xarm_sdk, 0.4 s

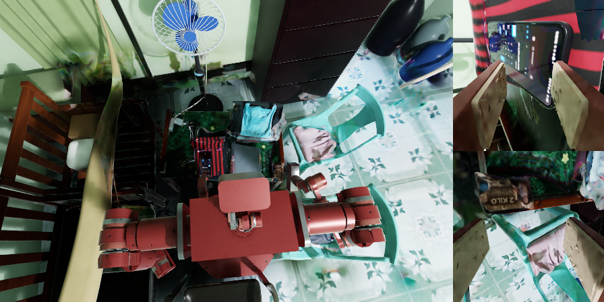R 282 -317 212, 48 -4 -88, 87 -8 48, 51. L 329 157 86, 88 -8 -47, -47 -1 -88, 28. Camera -35 42 1453, 36 -2 -93, -9 -100 -1
right.set_servo_cartesian([281.8, -317.4, 212.3, 151.2, -0.3, 84.7])
right.set_gripper_position(584)
left.set_servo_cartesian([328.6, 156.9, 85.5, -118.1, -2.8, -93.7])
left.set_gripper_position(326)

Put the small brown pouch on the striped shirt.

right.set_servo_cartesian([281.9, -317.4, 212.3, 151.2, -0.3, 84.7])
right.set_gripper_position(577)
left.set_servo_cartesian([321.4, 158.1, 86.0, -118.5, -2.8, -93.7])
